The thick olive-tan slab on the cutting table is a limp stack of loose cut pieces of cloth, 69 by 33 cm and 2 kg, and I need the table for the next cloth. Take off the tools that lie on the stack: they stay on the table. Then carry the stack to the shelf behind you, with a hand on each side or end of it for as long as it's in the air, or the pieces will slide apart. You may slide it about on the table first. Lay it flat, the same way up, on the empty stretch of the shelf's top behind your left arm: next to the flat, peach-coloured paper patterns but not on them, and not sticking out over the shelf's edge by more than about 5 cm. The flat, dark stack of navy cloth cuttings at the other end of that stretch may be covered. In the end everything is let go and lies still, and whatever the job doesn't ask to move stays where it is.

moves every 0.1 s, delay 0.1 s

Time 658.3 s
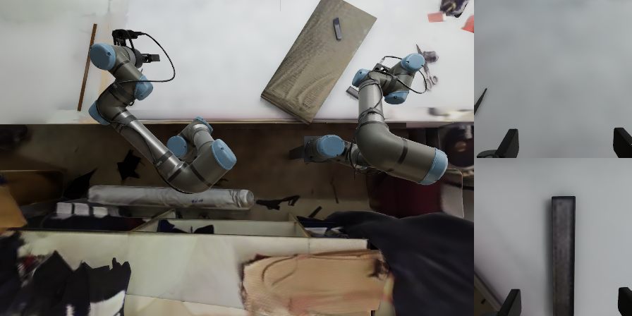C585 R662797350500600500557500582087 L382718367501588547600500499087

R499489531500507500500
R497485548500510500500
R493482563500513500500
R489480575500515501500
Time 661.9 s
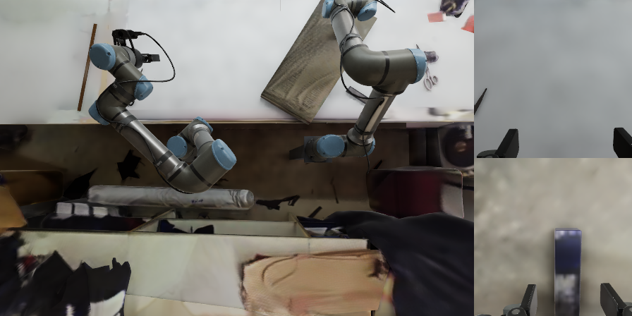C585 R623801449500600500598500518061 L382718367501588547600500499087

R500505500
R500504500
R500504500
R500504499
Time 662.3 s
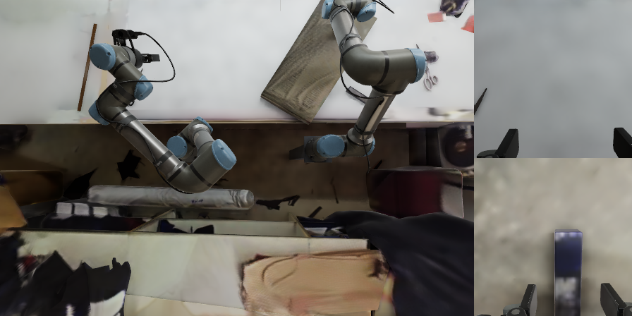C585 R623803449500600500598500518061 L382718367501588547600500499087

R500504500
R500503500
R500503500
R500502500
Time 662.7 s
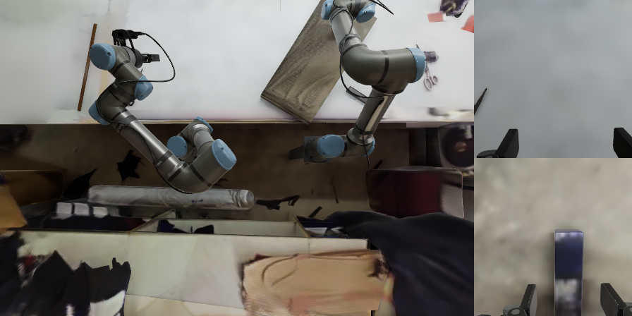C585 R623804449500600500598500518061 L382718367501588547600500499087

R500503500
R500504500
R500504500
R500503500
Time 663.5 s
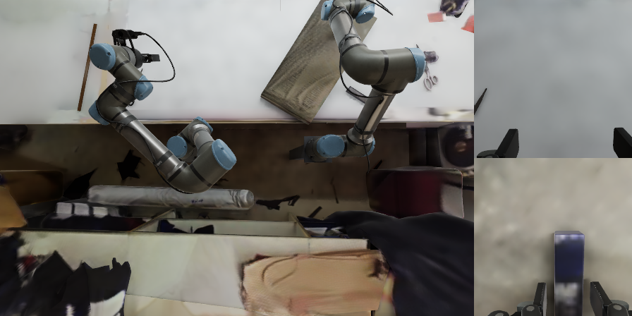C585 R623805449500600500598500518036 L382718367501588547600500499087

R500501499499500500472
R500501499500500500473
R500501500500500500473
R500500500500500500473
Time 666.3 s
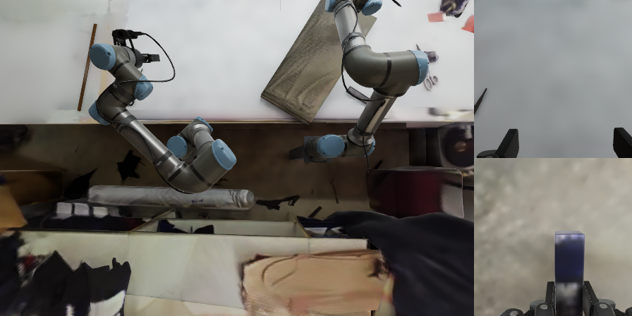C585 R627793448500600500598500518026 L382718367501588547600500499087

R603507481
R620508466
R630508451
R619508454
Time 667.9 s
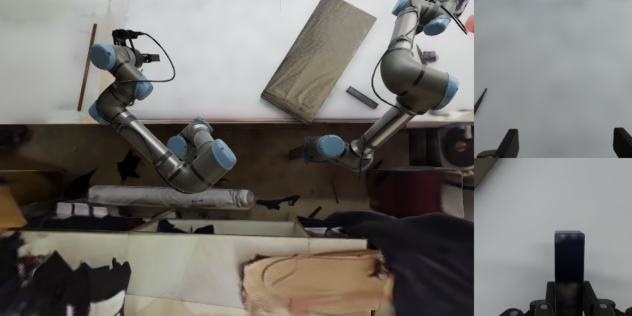C585 R705801423500600500598500518026 L382718367501588547600500499087

R500550499
R500514499
hold
hold
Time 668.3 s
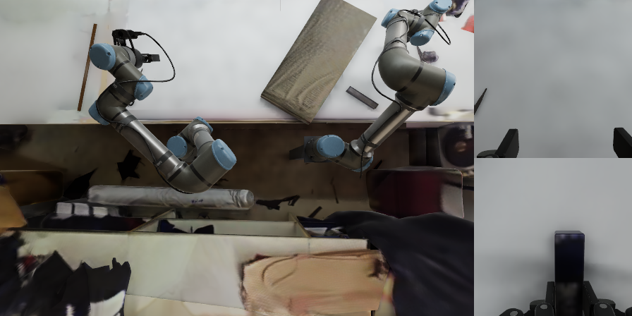C585 R705817422500600500598500518026 L382718367501588547600500499087

hold
R500500500
R500501500
R500502500
R500502501
R500503500
R500503500
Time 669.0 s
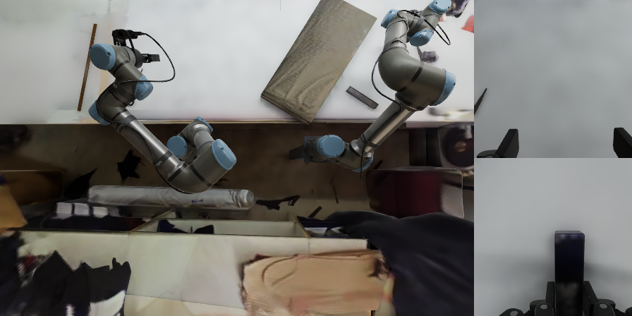C585 R705818422500600500598500518026 L382718367501588547600500499087

R500504500
R500504500
R500505500
R500503500
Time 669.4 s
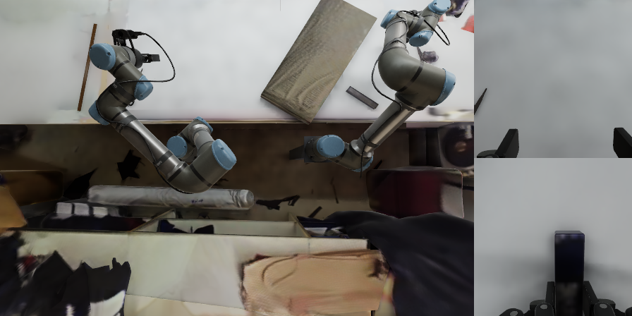C585 R705818422500600500598500518026 L382718367501588547600500499087

R500503500
hold
hold
R500501500500501500540
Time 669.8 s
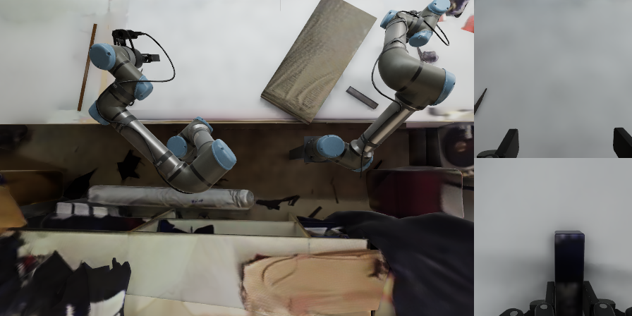C585 R705819422500600500598500518026 L382718367501588547600500499087

R500500500500501500540
R500499500500500500540
R500499500500500500540
R500499500500500500539
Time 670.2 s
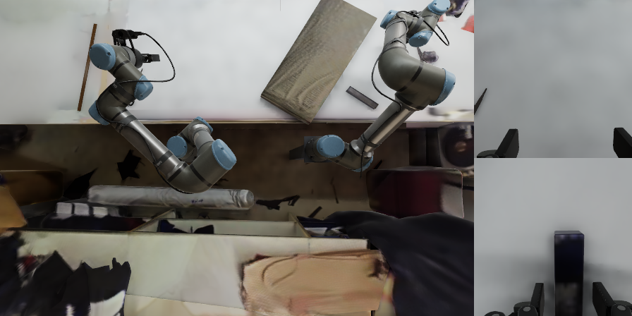C585 R705819422500600500598500518054 L382718367501588547600500499087

R500499500500500500526
R500499500500500500512
hold
hold
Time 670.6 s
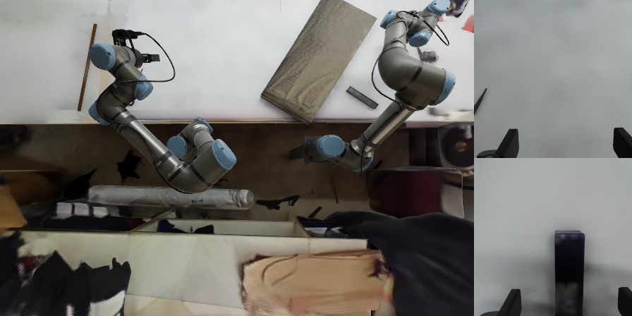C585 R705819422500600500598500518087 L382718367501588547600500499087

R501477501
R501435501
R500418500
R500445499
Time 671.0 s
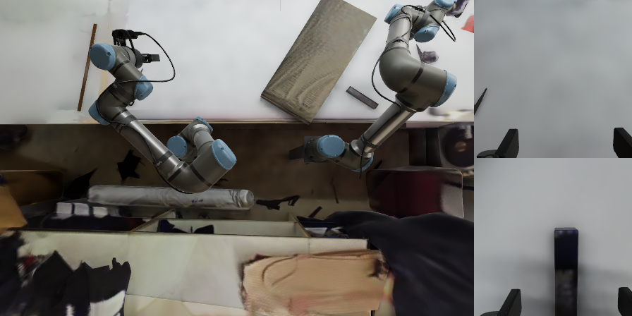C585 R705806423500600500598500518087 L382718367501588547600500499087

R500484499
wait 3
L501500499
L503498495
L506496490499499498500
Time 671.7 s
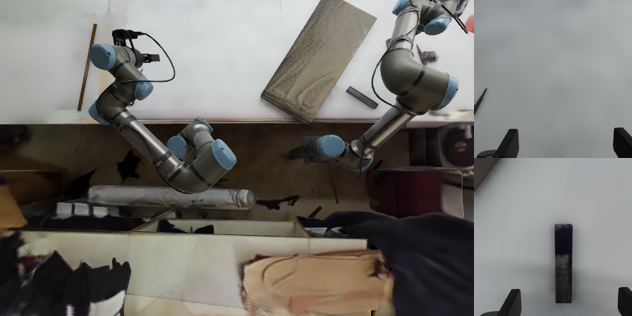C585 R705797422500600500598500518087 L382718367501588547600500499087

L510495484499498497500
L514492480499497496500
L519491475499496496500
L524490471498496495500
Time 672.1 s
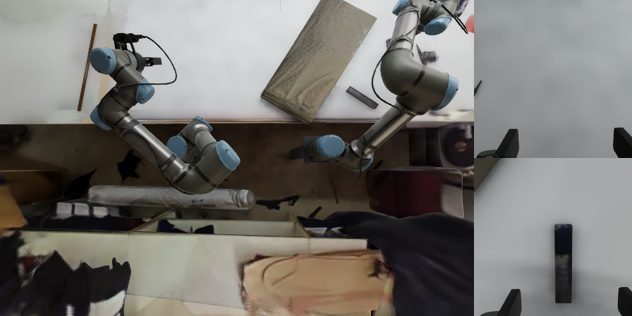C585 R705797422500600500598500518087 L386716361503589546600496502087

L529490466498495495500
L534490463498495494500
L539491460498494493500
L544492459498494492500
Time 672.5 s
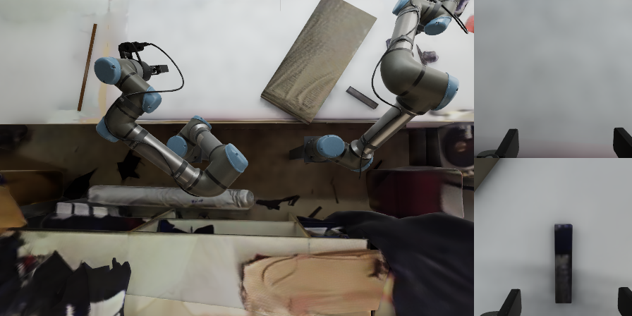C585 R705797422500600500598500518087 L397713349506590544599489508087

L550494457498493492500
L556497457498492492500
L562501457498492491500
L567505459498492491500
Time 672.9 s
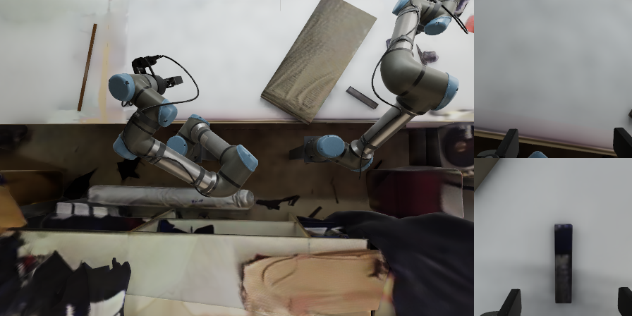C585 R705797422500600500598500518087 L413711335511590542597480516087

L572508461499492490500
L577513464499491490500
L581518468499491490500
L583523473499490490500
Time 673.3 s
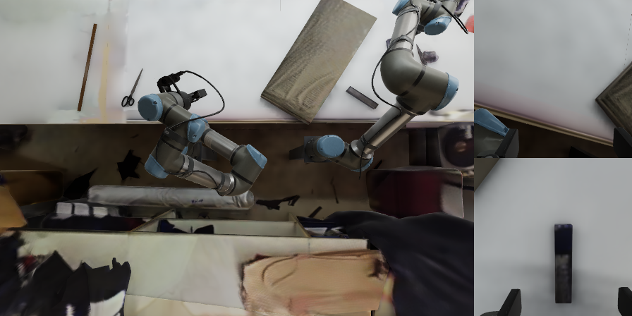C585 R705797422500600500598500518087 L443715319519589542590467528087

L585528478499491490500
L586533483500490489500
L586538488500490489500
L584543494500490489500
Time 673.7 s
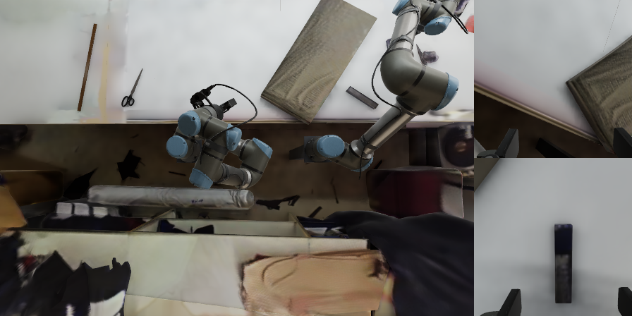C585 R705797422500600500598500518087 L474726311526586544581456539087

L582546500500490490500
L579550505501490490500
L575552509501490491500
L570555514501491491500
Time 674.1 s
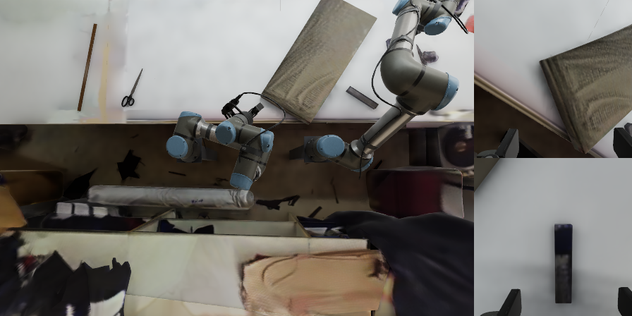C585 R705797422500600500598500518087 L504743311531582548569446548087

L564556518501491491500
L558557521501491491500
L552556523501492492500
L547555524501492493500
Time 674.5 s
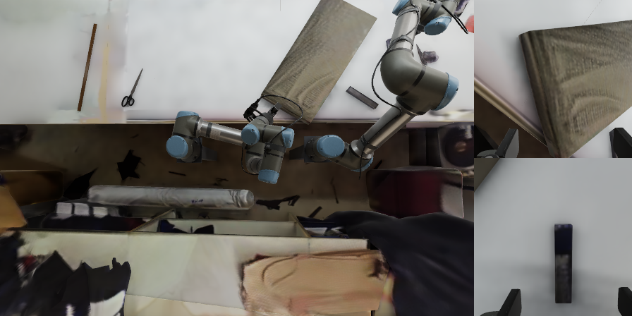C585 R705797422500600500598500518087 L527763317535578552556438555087

L540552524502493493500
L534549524502493494500
L528544523501494494500
L524540521501495495500
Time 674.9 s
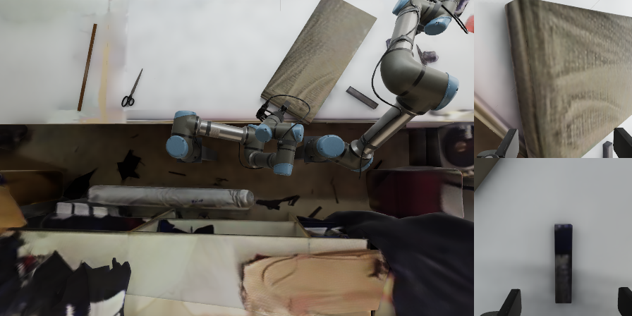C585 R705797422500600500598500518087 L541782325537574557545432558087

L519534518501495496500
L514528515501496497500
L509520511500497498500
L505512507
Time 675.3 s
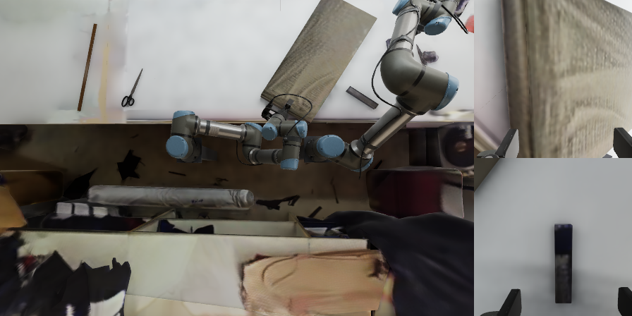C585 R705797422500600500598500518087 L548793331537571559538430560087

L502505503
L500502501
hold
hold
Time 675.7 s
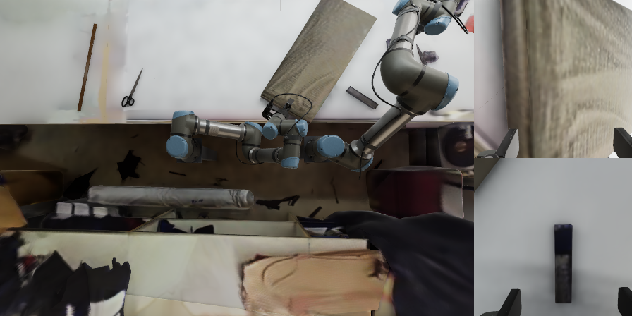C585 R705797422500600500598500518087 L549795333538571560538429560087

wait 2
L499499500
L497494497500501501500
L494487493
L490477488500503502500
L486470484499504503500
L481463481499505504500
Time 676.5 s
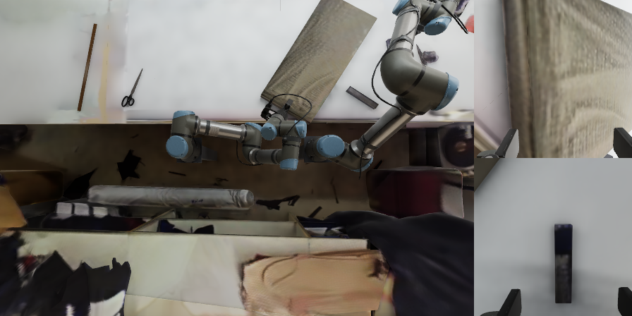C585 R705797422500600500598500518087 L546791330537572559541431559087

L476458478499505505500
L470453476499506506500
L465449476499507506500
L459446475499508507500
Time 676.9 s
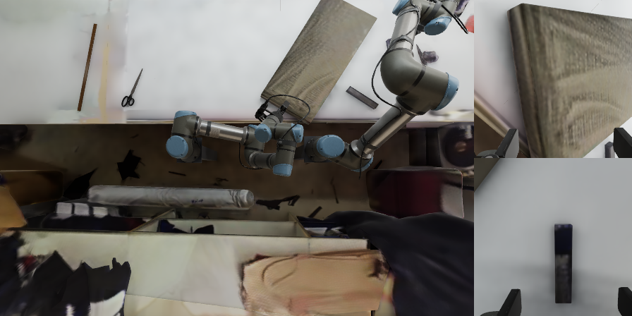C585 R705797422500600500598500518087 L537776323536575555550435557087

L453444476499508507500
L446443477498509508500
L440442480498509508500
L434443483499509509500
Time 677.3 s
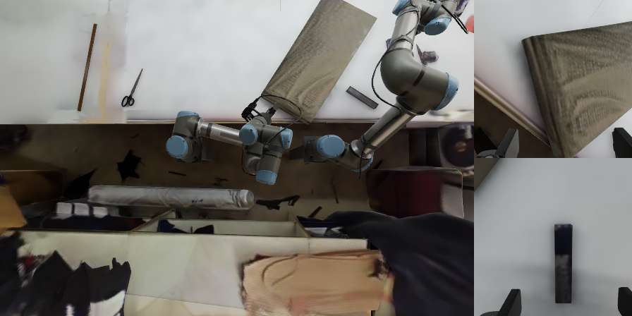C585 R705797422500600500598500518087 L519756314533580550561441552087

L429444487500509509500
L424447492499510510500
L420450496499510510500
L417454502500510510500
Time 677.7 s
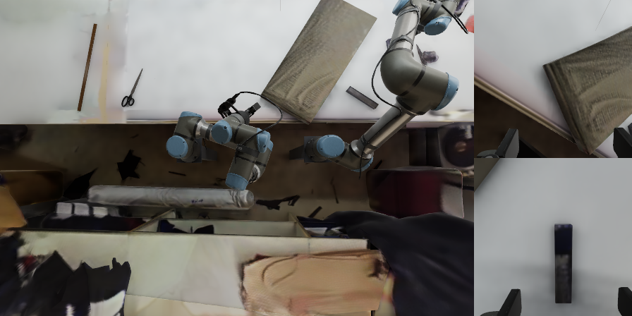C585 R705797422500600500598500518087 L493736310529584546574450545087

L416458507500510510500
L414462513500510510500
L414467518500510511500
L415472524501509510500
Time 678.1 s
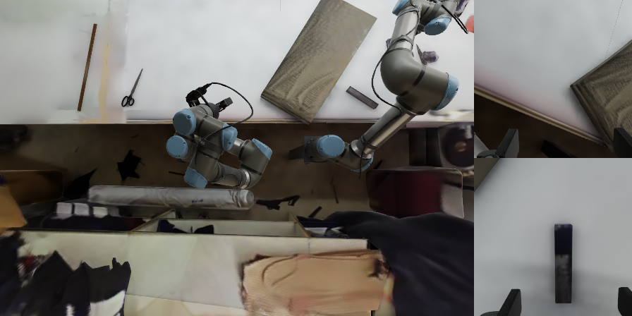C585 R705797422500600500598500518087 L465722312523587543584460536087

L418477530501509510500
L421482534501509510500
L424487537501509510500
L428492539502508510500
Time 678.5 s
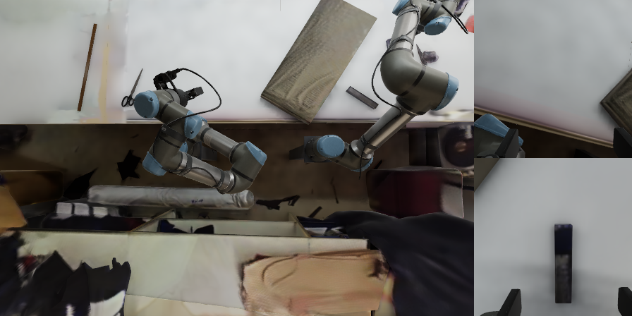C585 R705797422500600500598500518087 L432713324516589542593472524087

L433496542502508509500
L441500544502508508500
L445503544502507508500
L451506543502507508500
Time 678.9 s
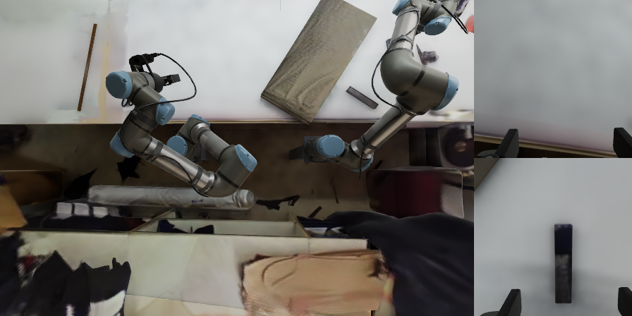C585 R705797422500600500598500518087 L410711337510590543597482515087

L457508541502506507500
L462509539502506506500
L467510536502505506500
L473510534501505506500
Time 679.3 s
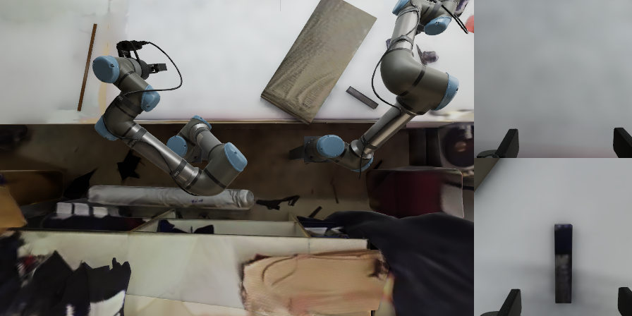C585 R705797422500600500598500518087 L392714354505589545600492506087

L478510530501504505500
L483509525501503504500
L486508519501503503500
L491506514
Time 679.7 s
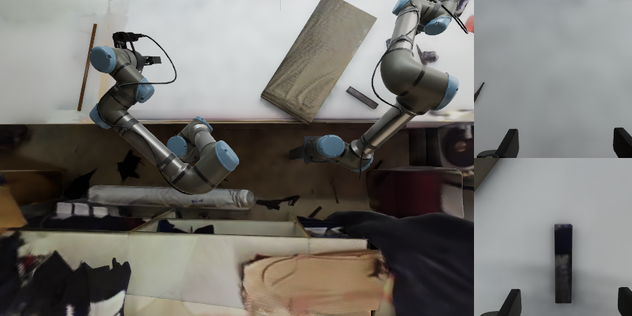C585 R705797422500600500598500518087 L384717364501588547600498501087

L494504509
L498502504
hold
hold
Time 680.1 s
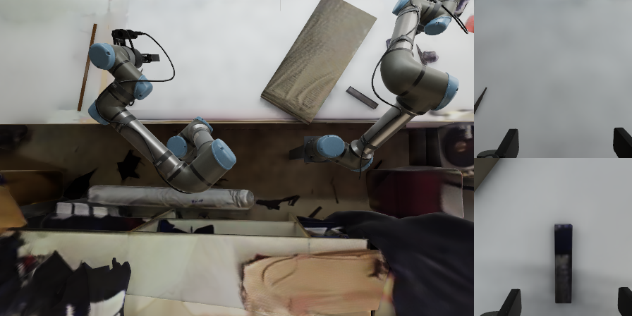C585 R705797422500600500598500518087 L382718367501588547600499500087

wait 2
L501501502
L503503506500499500500
L506505512500498499500
L510509518500496497500
L514512524499495496500
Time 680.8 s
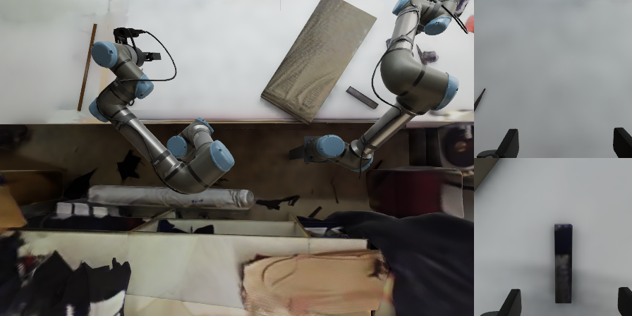C585 R705797422500600500598500518087 L383719369500588547600499501087

L520515529499494496500
L526517534499493496500
L534520536500492495500
L541523538500492495500
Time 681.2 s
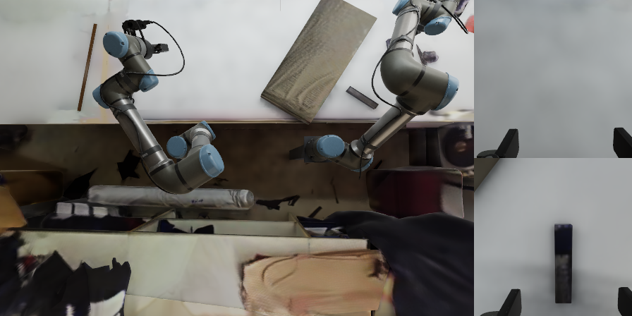C585 R705797422500600500598500518087 L390724379501589546600494508087

L549526538501491494500
L556527537501491494500
L563529533501490494500
L569529529501491494500
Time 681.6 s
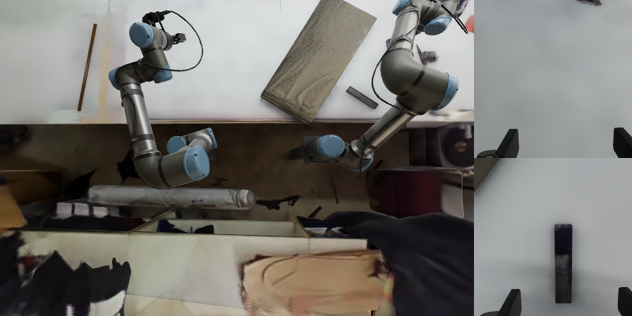C585 R705797422500600500598500518087 L409734395503588548597486520087

L572530523502491493500
L574530517503491492500
L573529511502491493500
L570527506502492493500
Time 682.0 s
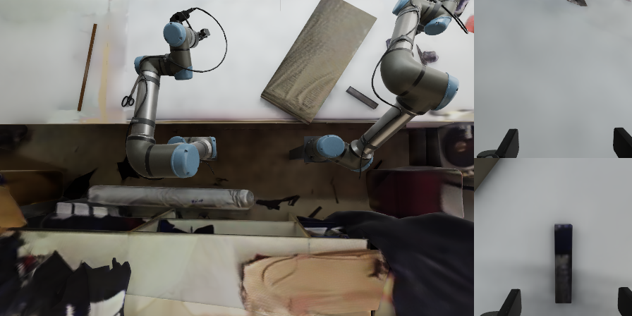C585 R705797422500600500598500518087 L435745403505586550592477531087

L564525501502493493500
L556521498502494494500
L547518496501495495500
L535513496501497496500
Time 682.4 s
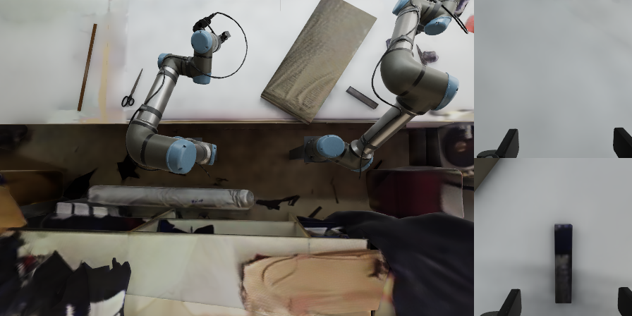C585 R705797422500600500598500518087 L458754403507585553587469538087

L521507498501498497500
L509504498
L502501500
hold
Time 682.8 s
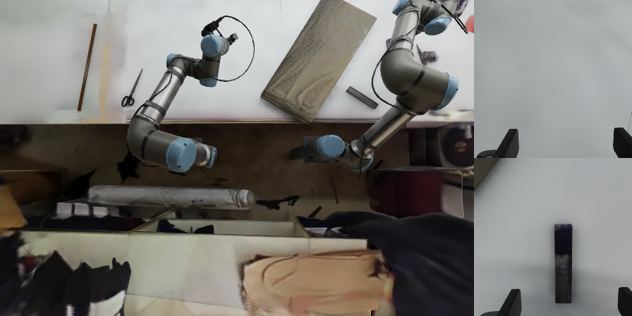C585 R705797422500600500598500518087 L465756402509584553585466540087

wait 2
L503501500
L512504498501499499500
L527509494501498497500
L541515490502496495500
L553522484501495493500
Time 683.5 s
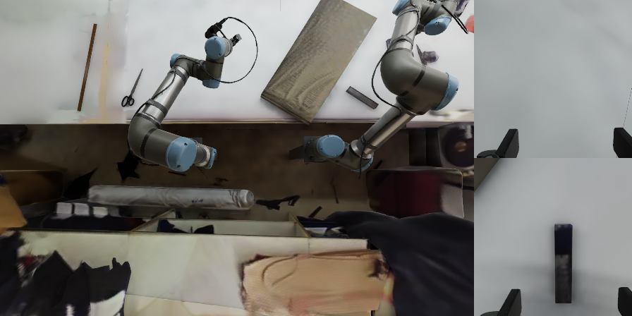C585 R705797422500600500598500518087 L472758401510583555584464541087

L563526477502494491500
L571529469501493490500
L576532461502493489500
L578534453501493487500
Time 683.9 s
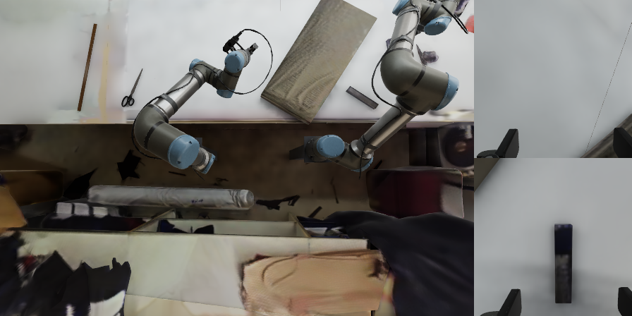C585 R705797422500600500598500518087 L495767392514581557575454546087

L578535445501493486500
L575535437500493485500
L570535431500493485500
L563534428499493485500
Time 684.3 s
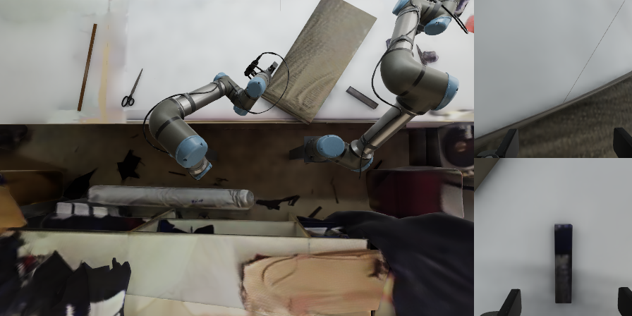C585 R705797422500600500598500518087 L523779372523577560561441552087

L554532428498494485500
L545528432498495486500
L536525437498496488500
L527521447498497490500
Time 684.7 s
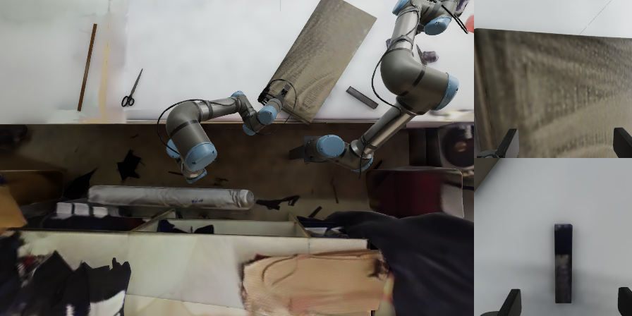C585 R705797422500600500598500518087 L542790347533572561545432557087

L518516459498498493500
L510510475498499495500
L504504489
L501501497
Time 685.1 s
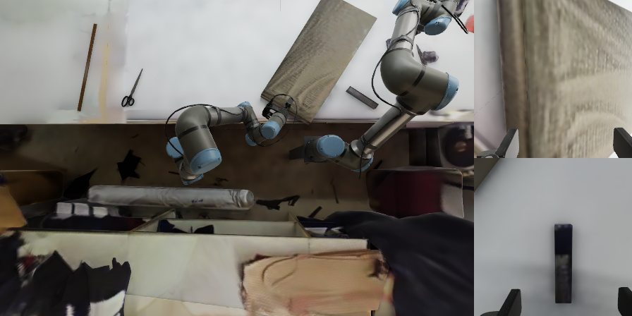C585 R705797422500600500598500518087 L549795333538571560538429560087

hold
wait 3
L502514504
L506538513
L507547518
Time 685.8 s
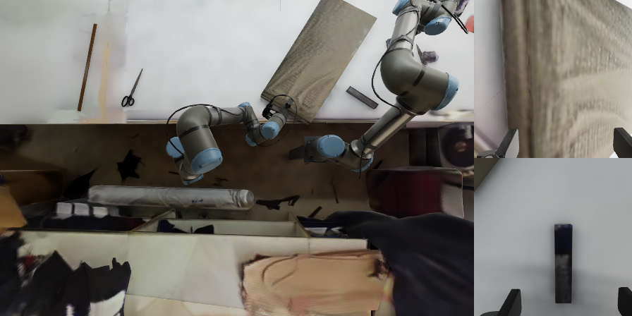C585 R705797422500600500598500518087 L549798334538571560538429560087

L505530513
L502509505
hold
hold
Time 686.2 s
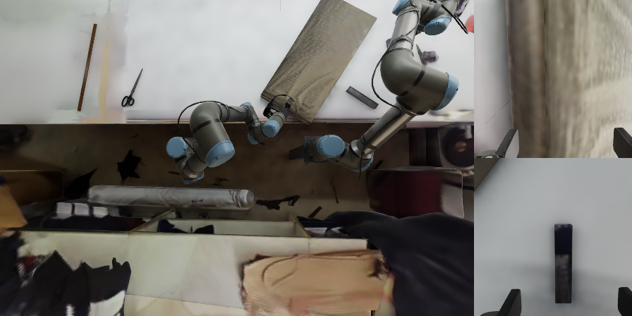C585 R705797422500600500598500518087 L551808337538571559538430560087

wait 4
L500499500500501500460
L500499500500501500460
L500500500500500500460
L499500500500500500460
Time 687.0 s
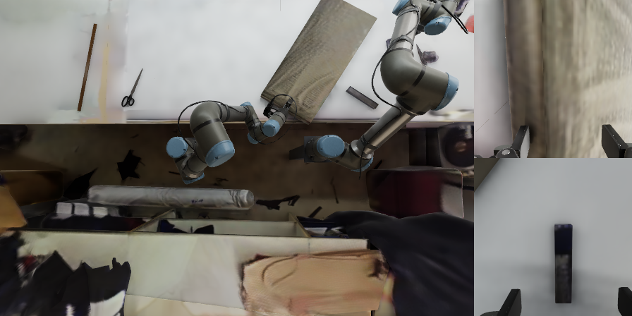C585 R705797422500600500598500518087 L551808337538571559538429560062

L499500500501500500460
L500500499500500500460
L500499500500500500466
L500501499500500500482
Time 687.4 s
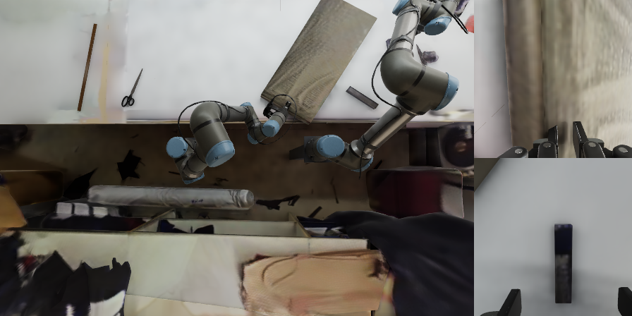C585 R705797422500600500598500518087 L551808338538571560538429560014

L501499500500500500490
L500499500500500500490
L500500500500500500490
hold
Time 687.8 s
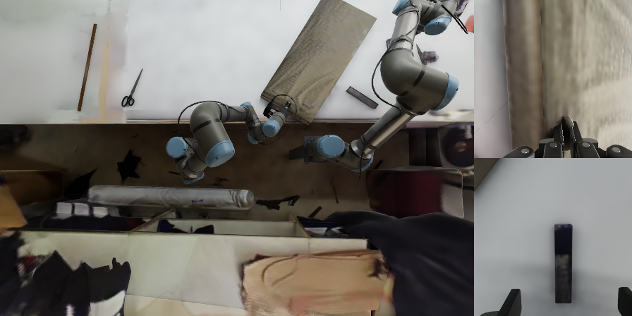C585 R705797422500600500598500518087 L551808337538571559538429560010

hold
hold
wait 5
R494500502499499502500 L496500501500501501490
R488500504499498504500 L491499502499502501490
